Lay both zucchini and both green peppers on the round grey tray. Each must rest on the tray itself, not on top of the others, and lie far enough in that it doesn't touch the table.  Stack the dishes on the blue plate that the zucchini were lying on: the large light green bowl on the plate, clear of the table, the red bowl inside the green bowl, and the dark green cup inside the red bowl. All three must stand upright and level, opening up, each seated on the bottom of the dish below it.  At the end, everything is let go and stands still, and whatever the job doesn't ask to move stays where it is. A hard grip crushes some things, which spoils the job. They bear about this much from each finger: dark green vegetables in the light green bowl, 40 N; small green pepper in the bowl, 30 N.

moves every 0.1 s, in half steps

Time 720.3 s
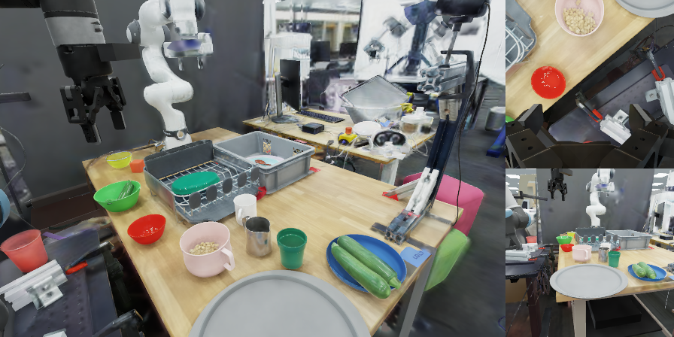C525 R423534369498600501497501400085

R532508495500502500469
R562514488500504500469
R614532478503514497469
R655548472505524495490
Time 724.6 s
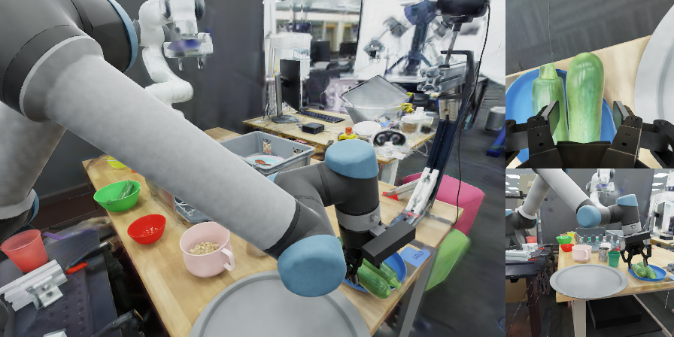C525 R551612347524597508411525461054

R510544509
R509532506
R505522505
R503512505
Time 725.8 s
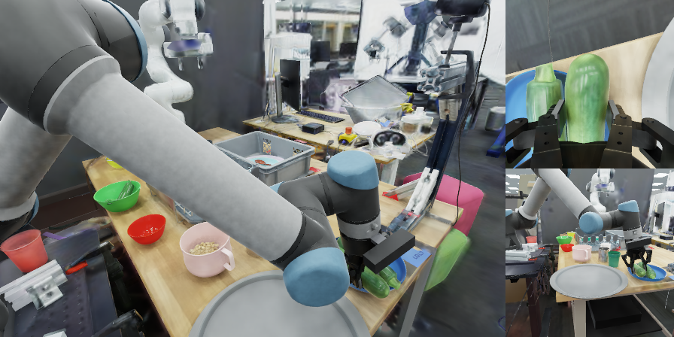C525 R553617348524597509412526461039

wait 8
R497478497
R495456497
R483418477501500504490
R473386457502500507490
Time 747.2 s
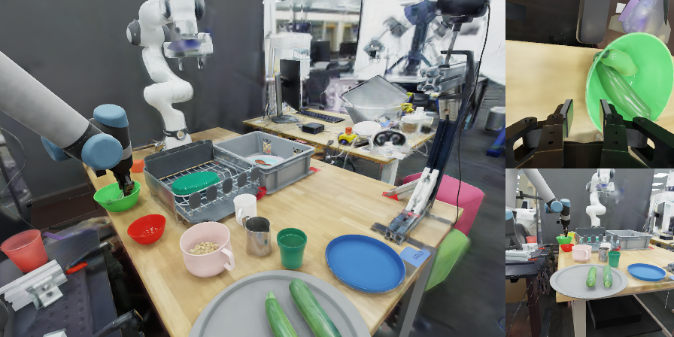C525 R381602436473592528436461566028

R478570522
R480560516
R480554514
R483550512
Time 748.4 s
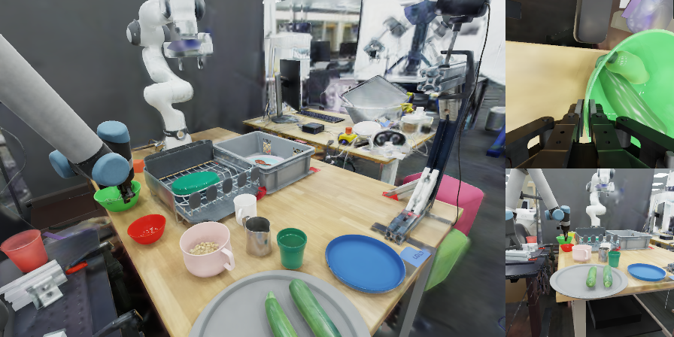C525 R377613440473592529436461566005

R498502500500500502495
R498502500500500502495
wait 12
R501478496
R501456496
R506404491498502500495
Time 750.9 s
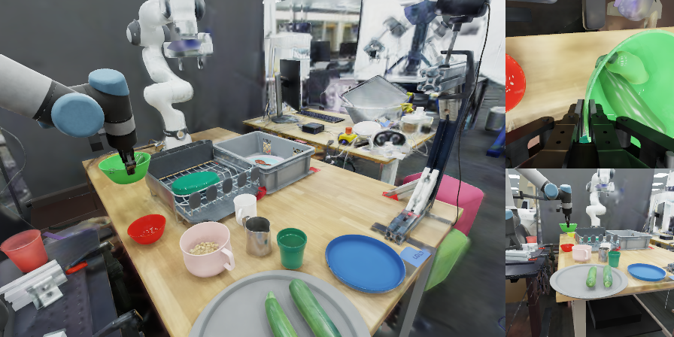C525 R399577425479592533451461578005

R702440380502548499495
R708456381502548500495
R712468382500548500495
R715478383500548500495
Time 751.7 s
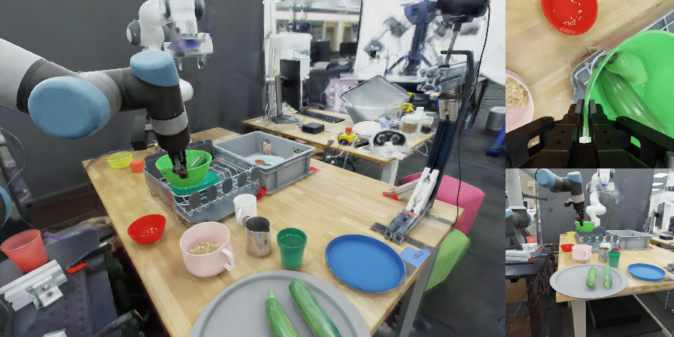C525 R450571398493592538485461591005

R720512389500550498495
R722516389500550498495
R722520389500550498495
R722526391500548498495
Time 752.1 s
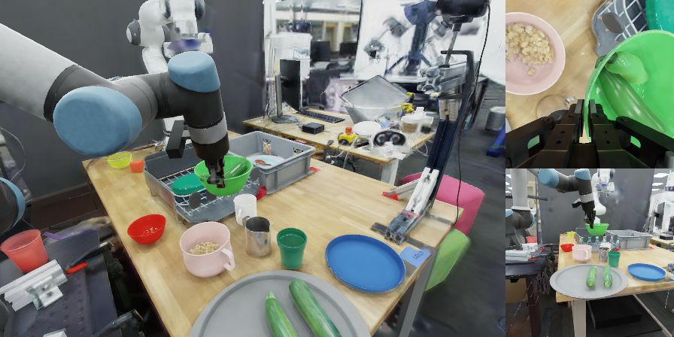C525 R476573385501592539504461592005

R722530391500548500495
R722534391500548500495
R721540393500548500495
R719546393500550500495
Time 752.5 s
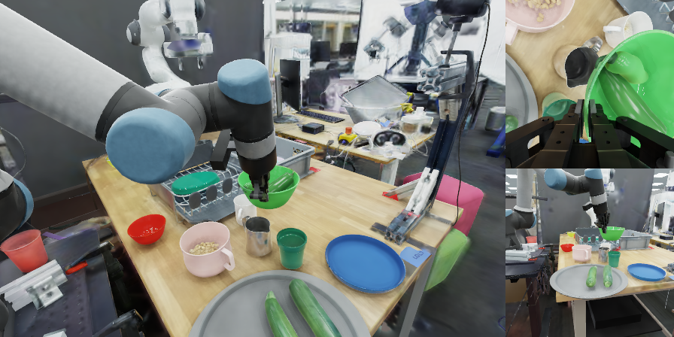C525 R502578373509592538522461589005

R719552393500550500495
R715564394500546498495
R713574395500544498495
R697596399500538498495
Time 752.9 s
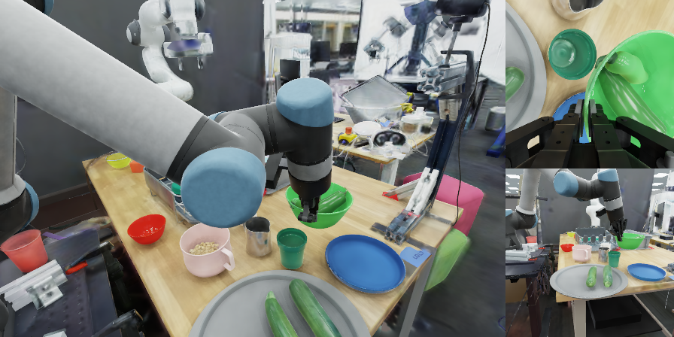C525 R528585361516592536539461584005

R684618404500532500495
R642624423500524500495
R602626442500518500495
R563606462500512500495
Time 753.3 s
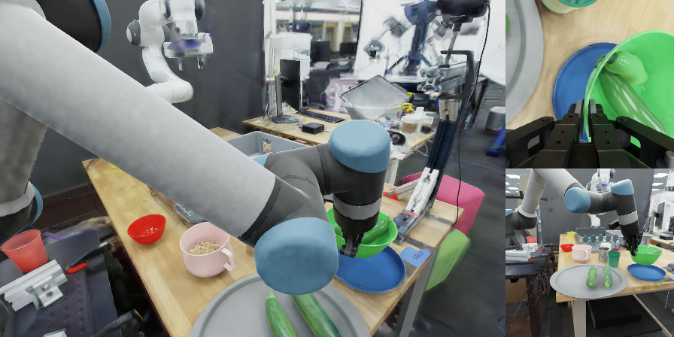C525 R546599352520592534548461579005

R535588475500506500495
R518570486
R509558490
R506540491
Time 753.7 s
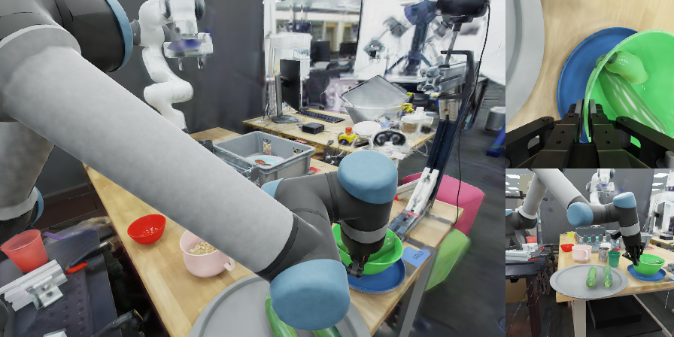C525 R549609350520592533549461578005

R504524493
R504512493
R503506495
R501502494
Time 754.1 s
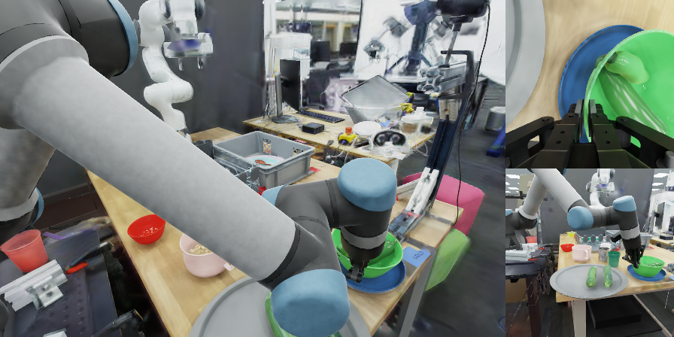C525 R549611350520592533549461578005

R501502494
R501502494
R501500494
R501500496
hold
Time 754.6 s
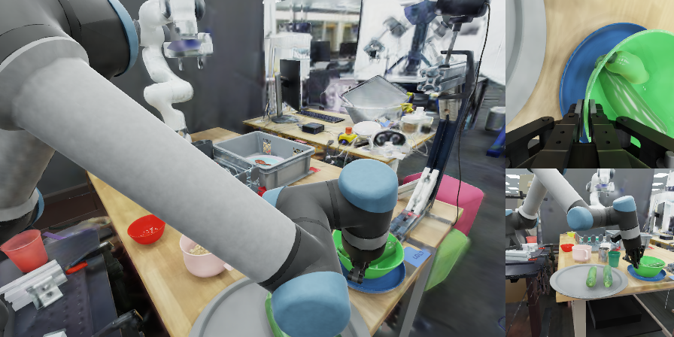C525 R549611350521592533549461578005

hold
hold
hold
R498500501500500500523
R498500501500500500523
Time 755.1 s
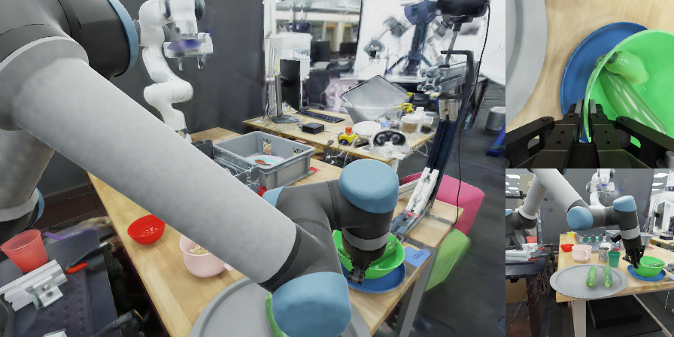C525 R550611349521592533549461578005

R498500501500500500523
R498500501500500500523
R498500501500500500511
hold
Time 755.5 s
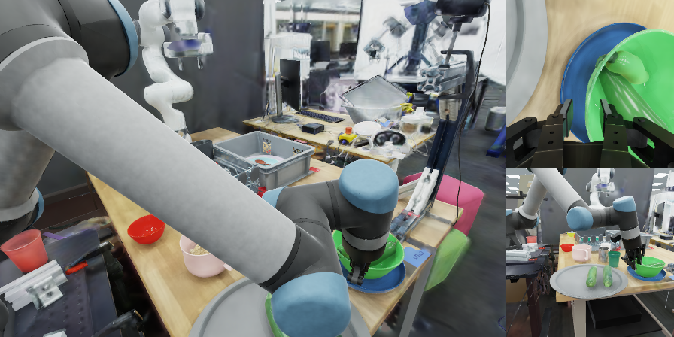C525 R549612349521592533549461578028

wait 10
R496474493
R492452484
R493412486487486503527
R497378489474472506527
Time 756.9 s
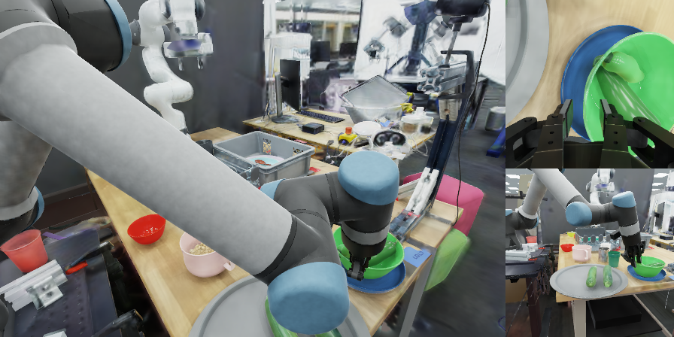C525 R549607349520593532548462579028

R523364526452450513527
R548358565434430517526
R573396598424420519512
R590438621419414521500
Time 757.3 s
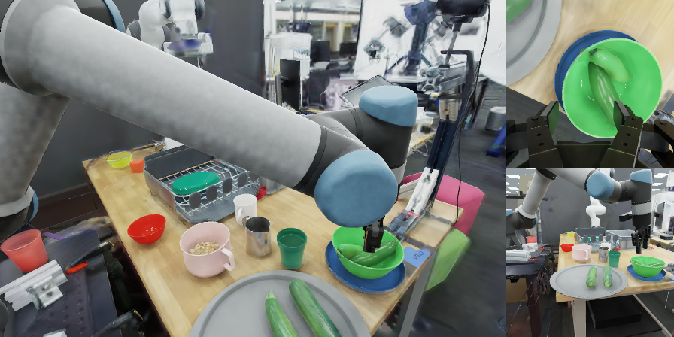C525 R554591354509599513528485595055

R580498604430426518500
R567546580443440515500
R543554552462460511500
R526548529476476506500
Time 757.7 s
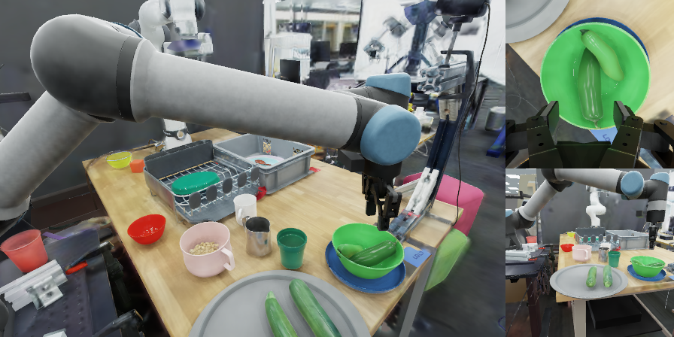C525 R562592365503599489502511599055

R513536513486486505500
R505524505493492502500
R501518502
R500514500
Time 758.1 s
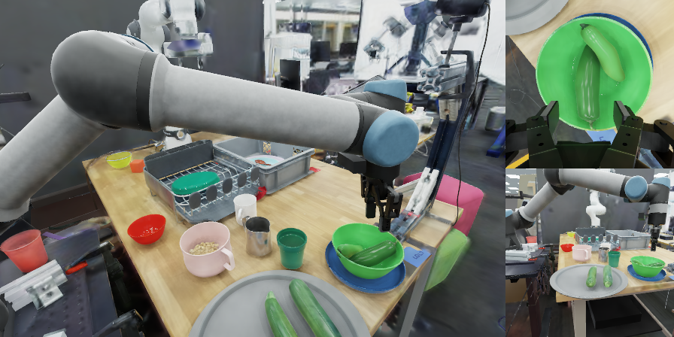C525 R563594366502599485497515599055

R500512500
R500508500
R500504500
hold
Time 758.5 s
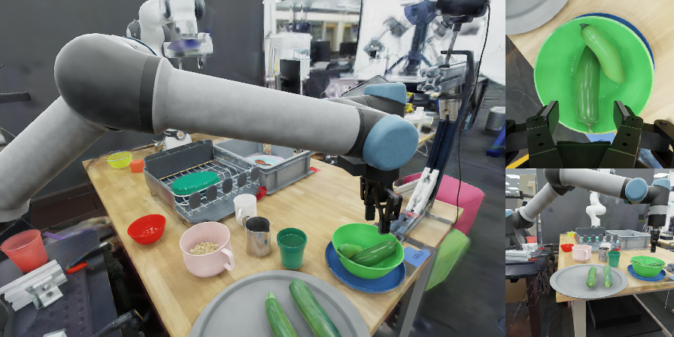C525 R563596366502599484497516599055

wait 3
R503518497
R504540493500502500500
R505566487
R502588484
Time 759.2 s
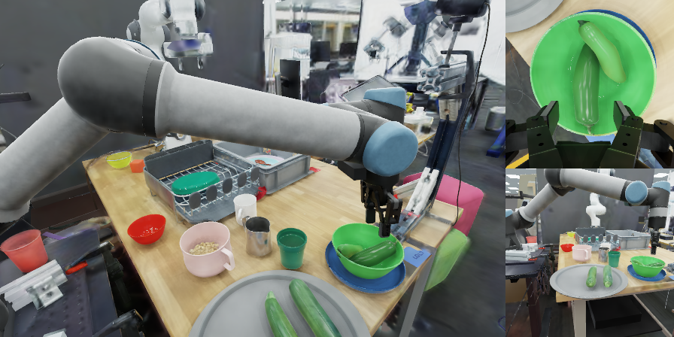C525 R564598366502599485497516599055

R500590482
R500586482
R500574484
R497564485
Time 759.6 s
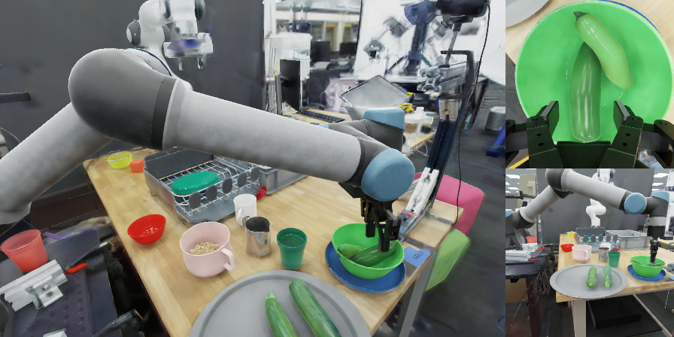C525 R565608364502599485497516599055

R497558487
R497552487
R497540489
R498530491
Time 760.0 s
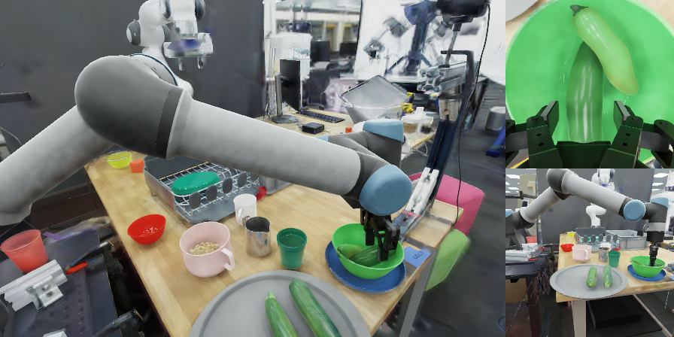C525 R565614364502599485497516599055

R498520493
R498514493
R498510493500502502460
R498508493500502502460
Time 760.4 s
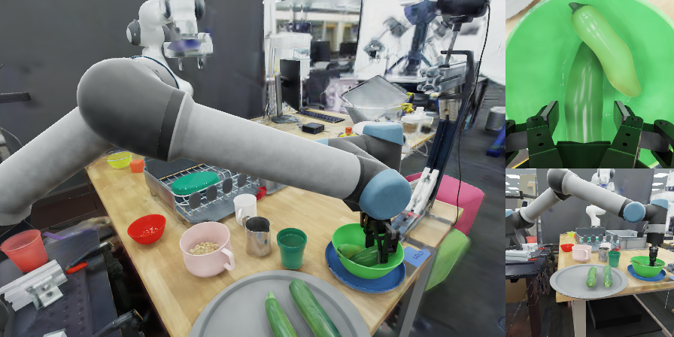C525 R565615363502599485498516599055

R497506495500500502460
R497504495
R499500498500500500460
R499500498500500500468
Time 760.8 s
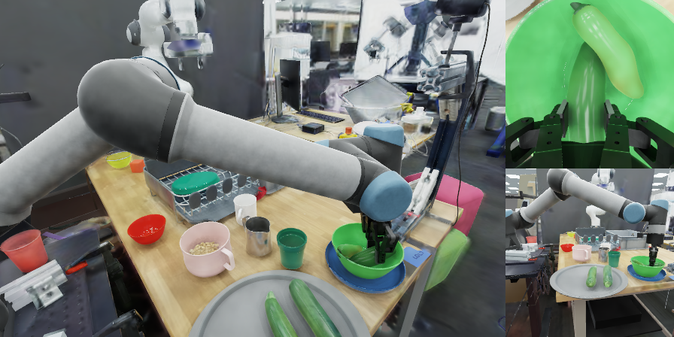C525 R564616363502599484498516599032

R498500500500500500468
R500498500500500500468
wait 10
R506472501
R509448504
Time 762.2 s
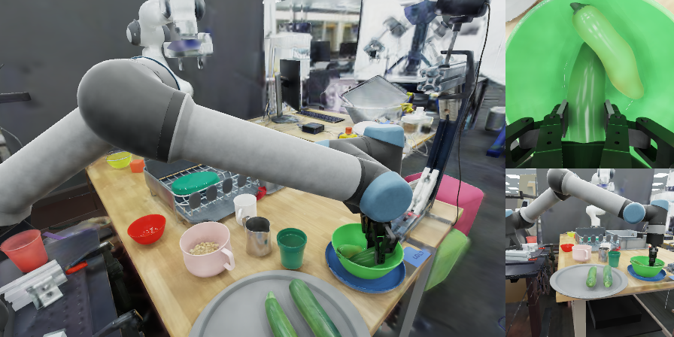C525 R564616363501599484498516599032

R510400502
R510358502500498500490
R477338486497482503490
R445332470494466507490
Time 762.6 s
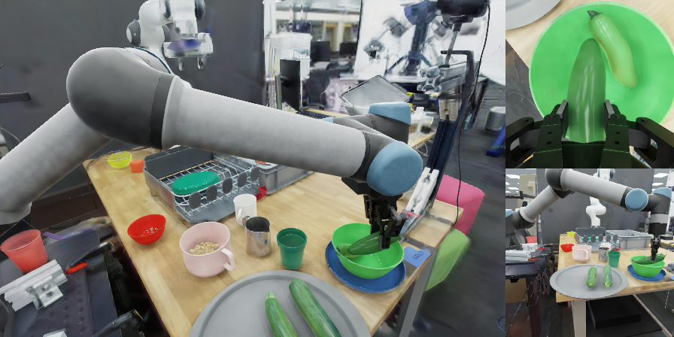C525 R564602362501599484495516599032

R393362449488434514490
R350394431483408521490
R317438421479386526490
R298472416476374529490
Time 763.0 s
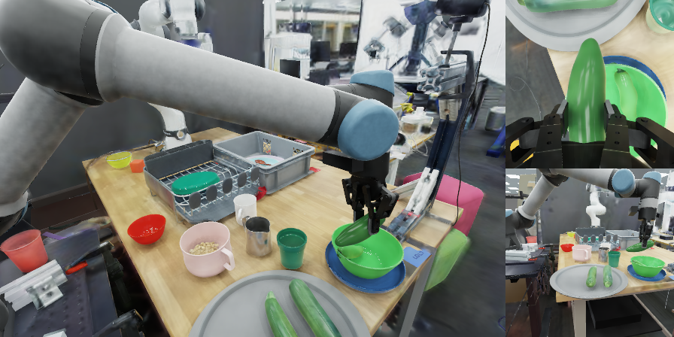C525 R549588355500598478462520590032

R286502413474368531490
R282524414474364533490
R282542416474364533490
R281554418474364533490
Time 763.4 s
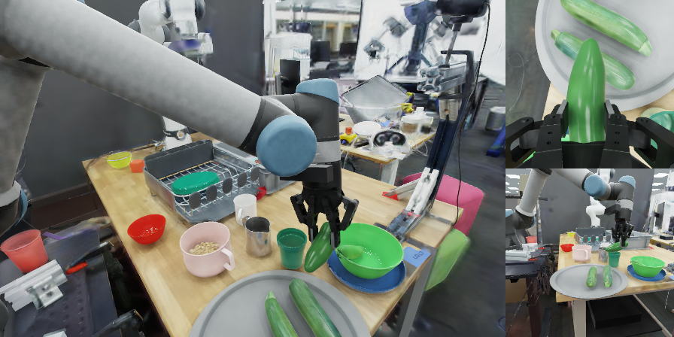C525 R524590345503595468417520553032

R284568421474362533490
R288578422472362532490
R300600425474368531490
R312618428475374529490
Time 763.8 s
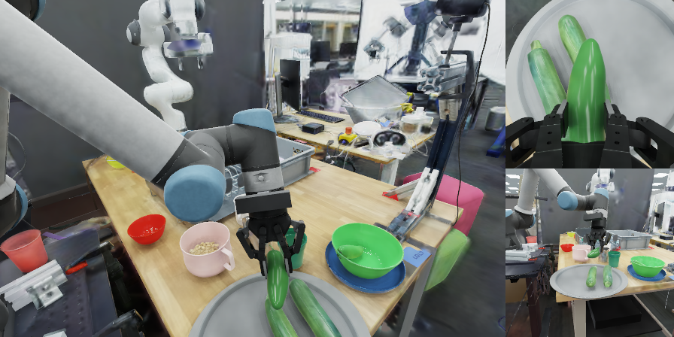C525 R500599336510592462401510497032

R355626442480402524490
R393626458486428517490
R432610473491456510490
R461594484494476507490
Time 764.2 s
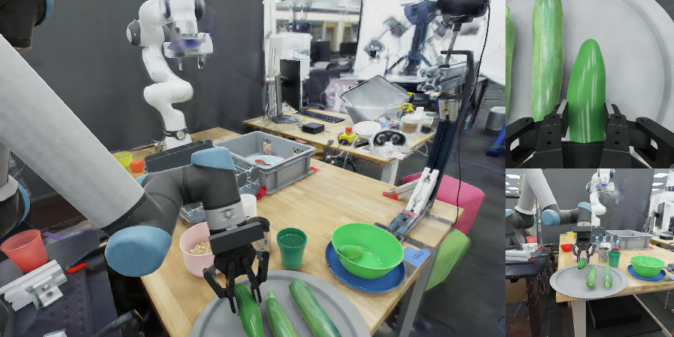C525 R486613331517590460407502464032

R478566490497488503490
R487544495498494501490
R491526496
R492516498
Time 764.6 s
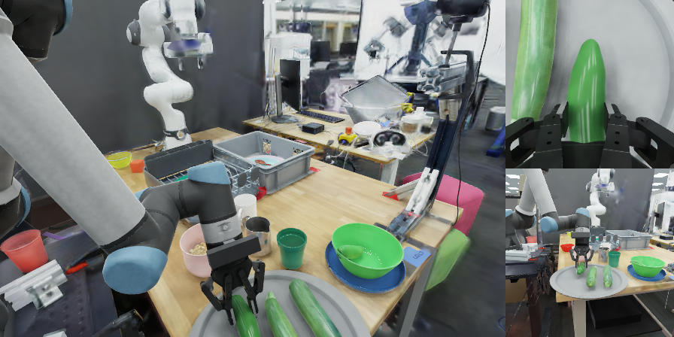C525 R485619330518590460408501460032

R492512498
R492508498
R494508499
R494504499
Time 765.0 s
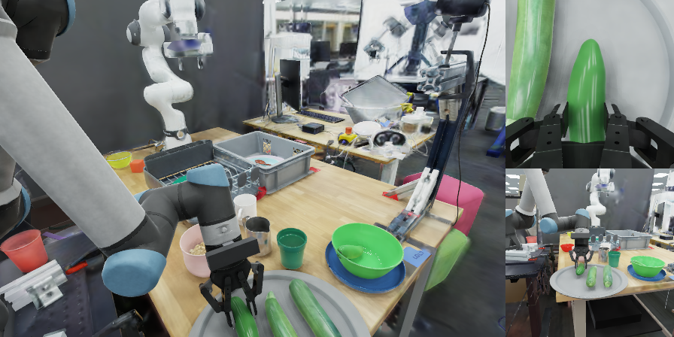C525 R484620330518590460408500460032

R496502499
hold
hold
hold
hold
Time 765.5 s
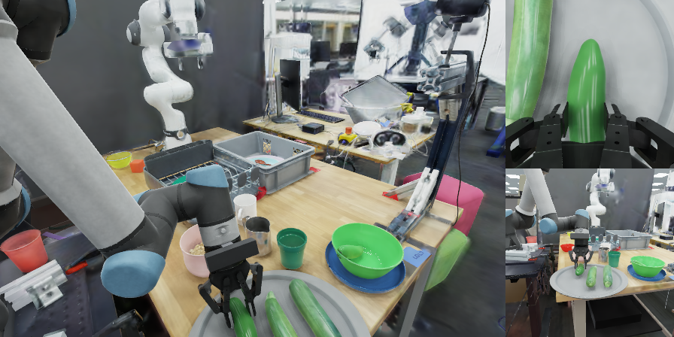C525 R484621330518590460408500460032

R502498500500500500517
R502498500500500500517
R502498500500500500517
R502498500500500500517
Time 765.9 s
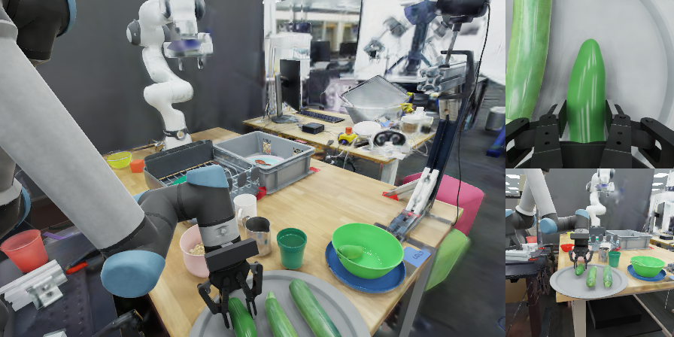C525 R483621330517590460408500460043

R504498501500500500511
R504498501
R504498501
hold
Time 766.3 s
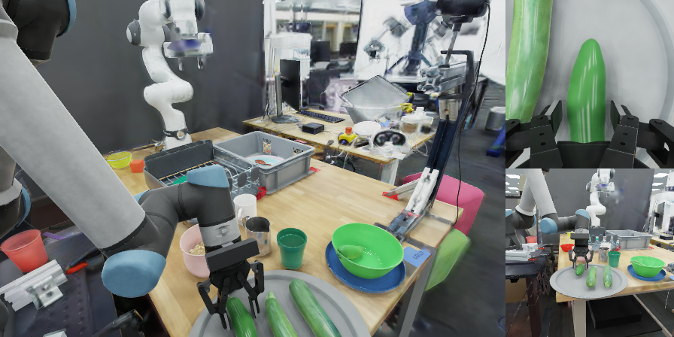C525 R484620330517590460408500460049

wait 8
R495476511
R491454520
R495410536503514503500
R502374550507528506500
R543356554516558510490
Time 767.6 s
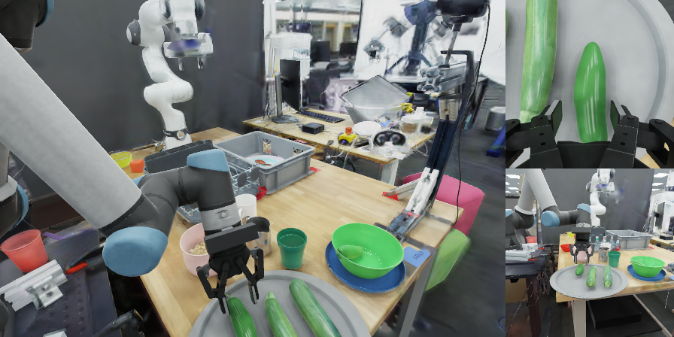C525 R484612333515591460406500465049

R581348555521584513490
R626360551527606517490
R657376548530620520490
R680398546532628522500
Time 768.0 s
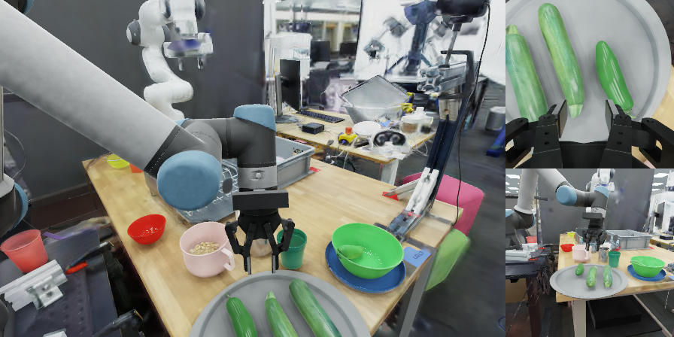C525 R498595340495595468400496503039

R693420545533632524500
R703444547533634524500
R708462548533636526500
R711484555533636526500
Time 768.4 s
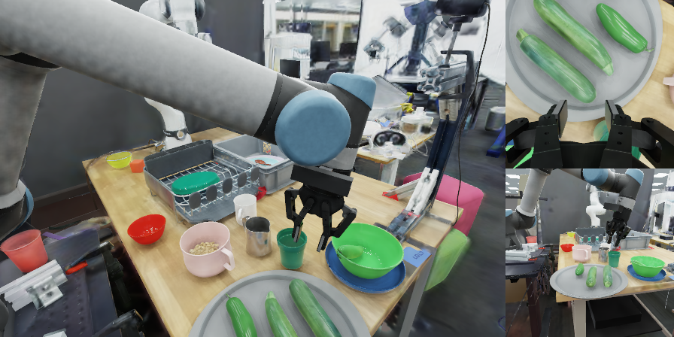C525 R522586346475596491417483553039

R711500561535636527500
R703532572533630524500
R694558582533626524500
R648582577526598519500
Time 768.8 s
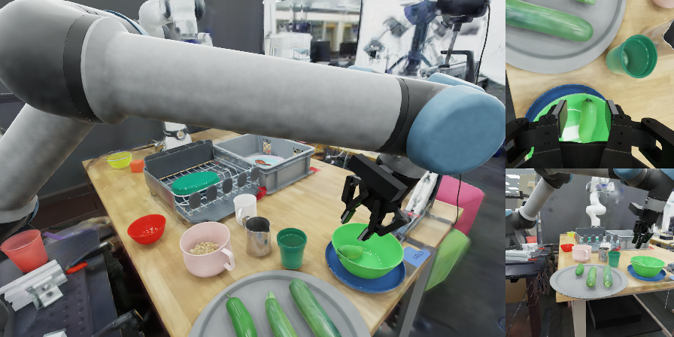C525 R547588355469593520458467585039

R606598571519574515500
R562582550512546511500
R531562532506526508500
R515540516503512505500
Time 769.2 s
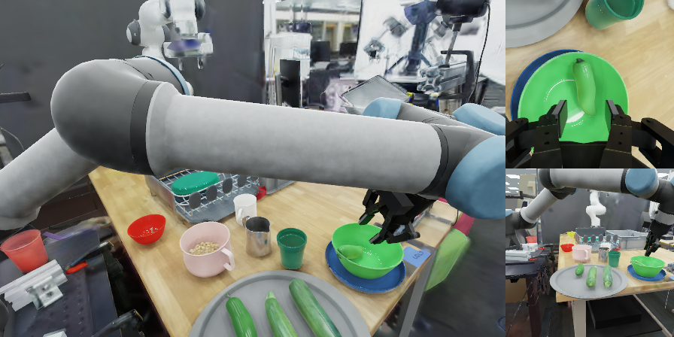C525 R557596361472590533481461590039

R506526510501506502500
R503518505
R501514504
R500512502
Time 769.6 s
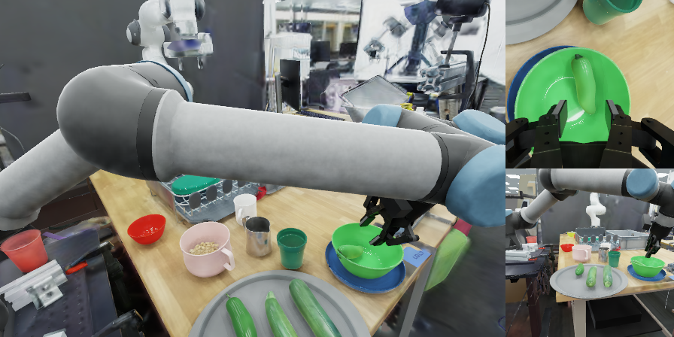C525 R558598362472590534483460590039

R500508502
R498504500
R498502500
hold
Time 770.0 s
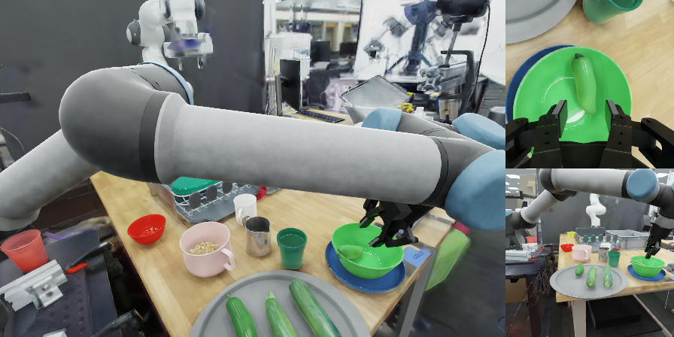C525 R558599362472590534483460590039

hold
R494518509497494497500
R488536518493490494500
R480560524493488494500
R476576529493488494500
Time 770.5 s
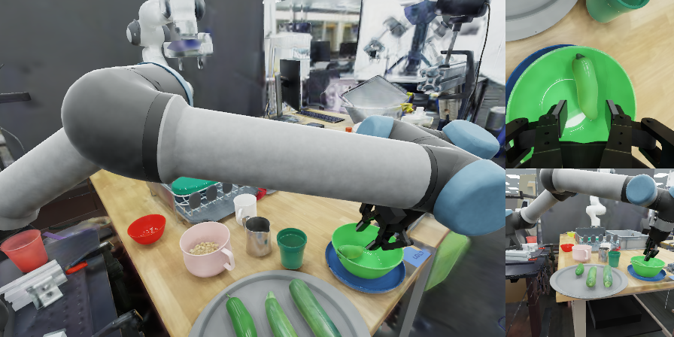C525 R556604364471590532480462590039

R476574529495492495500
R477566525497494495500
R480556522
R484546517
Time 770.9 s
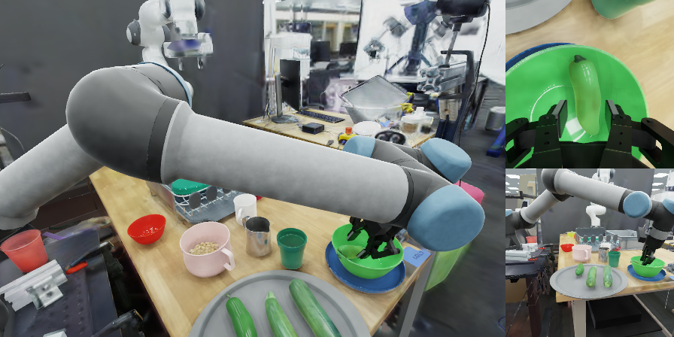C525 R554613367472591530477463590039

R486538515
R488534514
R491524510
R494516507
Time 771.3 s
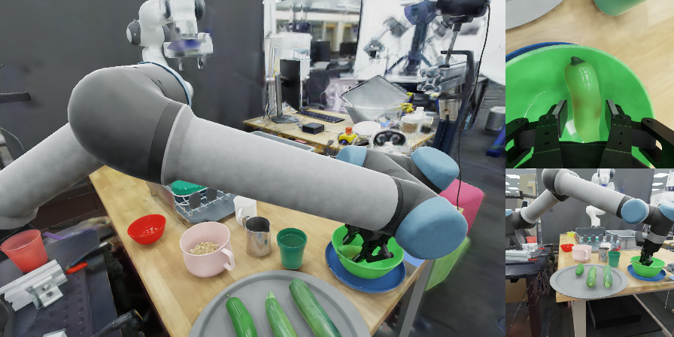C525 R552617369473592529476464590039

R497508503
R498504501
R498502500500502500486
R498502500500502500486
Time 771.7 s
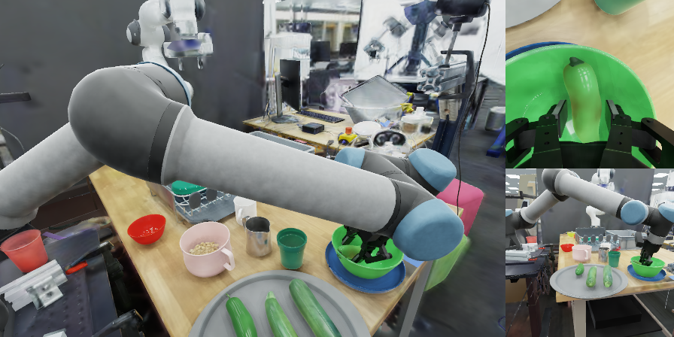C525 R552618369473592529476464590039

R498502500500502500486
hold
R502496499
R502494499
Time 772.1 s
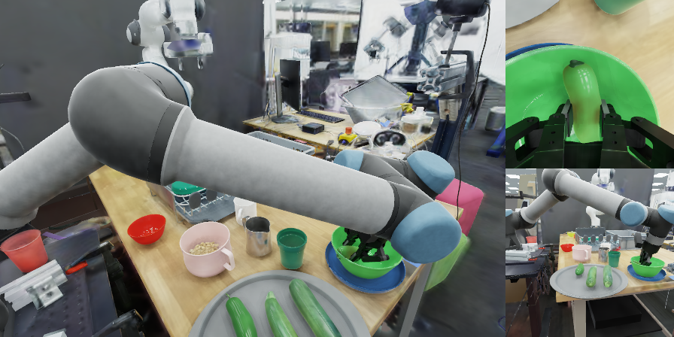C525 R551619369473592530477464590025

R502494499
R502494499
R502494499
R502494499
R502494499
R502496499
R502496499
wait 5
R502478499
R505456497
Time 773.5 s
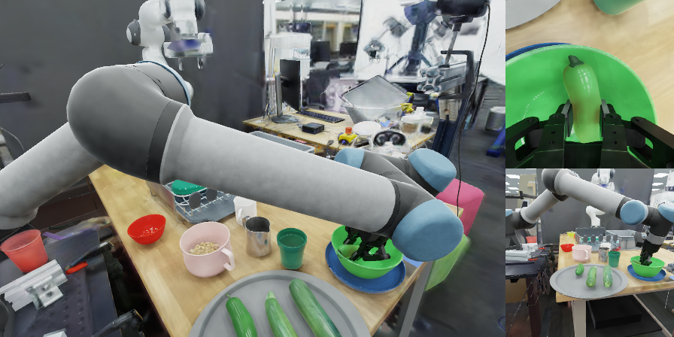C525 R552617369473592530477464590025

R505424495
R505398495
R503390495
R503390497
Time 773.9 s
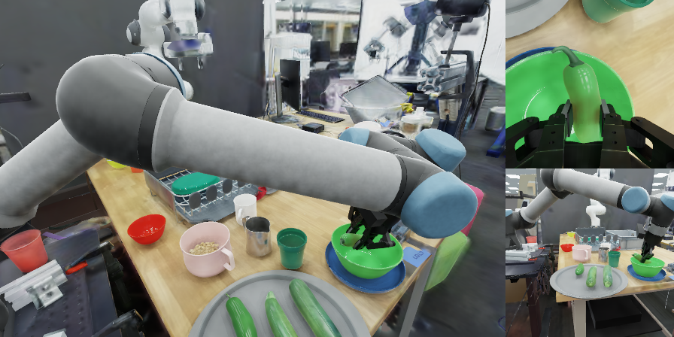C525 R553607369473592530477464590025

R500418498
R500446498
R500470498
R500486498
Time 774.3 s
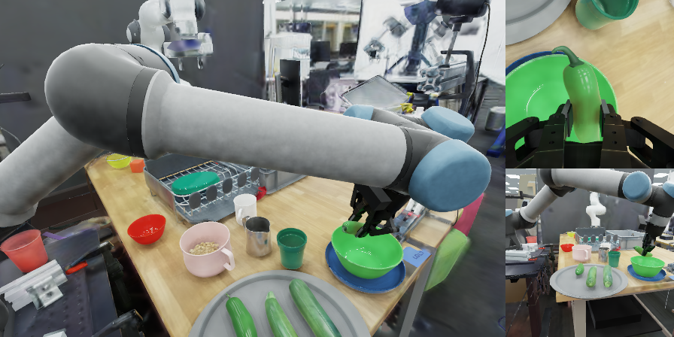C525 R553599368473592530477464590025

R500494500
hold
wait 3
R478486480500494498500
R460472462503490497500
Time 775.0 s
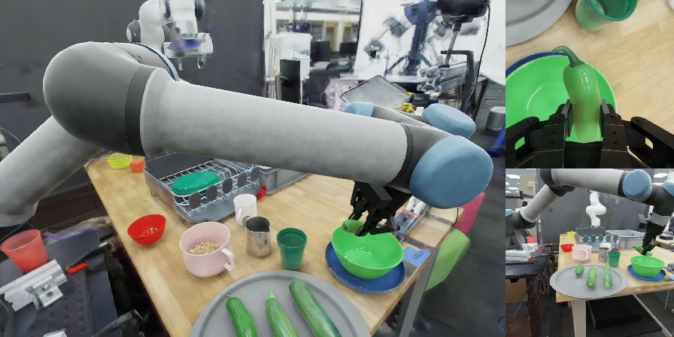C525 R552598368473592530476464590025

R421464425507470489500
R390462395511452480500
R365470371515432471500
R348478356519418463500
